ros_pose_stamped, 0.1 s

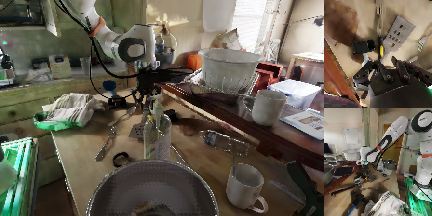R 569 128 81, 2 -1 -100, -100 6 -2, 47. Camera 281 -595 477, 40 79 -46, 90 -44 3
pose: {position: {x: 0.5691, y: 0.1276, z: 0.0814}, orientation: {x: -0.684, y: 0.729, z: -0.012, w: 0.005}}
gripper: {position: 0.0467}

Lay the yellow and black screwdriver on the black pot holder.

pose: {position: {x: 0.5775, y: 0.1290, z: 0.0810}, orientation: {x: -0.693, y: 0.721, z: -0.009, w: 0.012}}
gripper: {position: 0.0478}
